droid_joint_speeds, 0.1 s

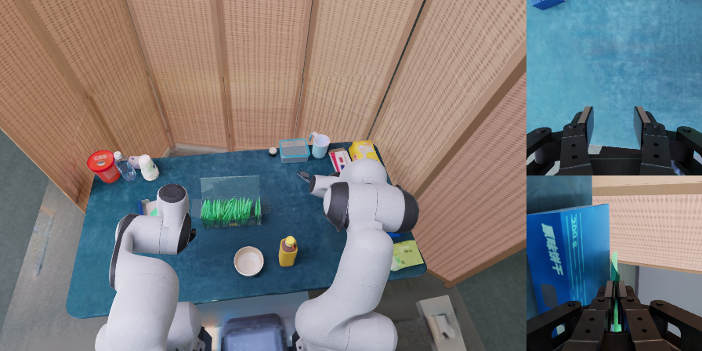R joints -12 32 2 -121 -88 114 12, 519 -541 95, -1 -92 -39, 5 -39 92, 3. L joints 14 -40 -22 -168 -4 129 -51, 298 258 203, -2 18 -98, 10 -98 -18, 36. Camera -126 -22 1228, 57 -2 -82, -2 -100 2

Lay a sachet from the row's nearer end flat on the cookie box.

[0.01, 0.01, -0.01, 0.01, 0.00, 0.00, 0.00, 1.00, 0.00, 0.00, 0.00, 0.00, 0.00, 0.00, 0.00, 0.58]
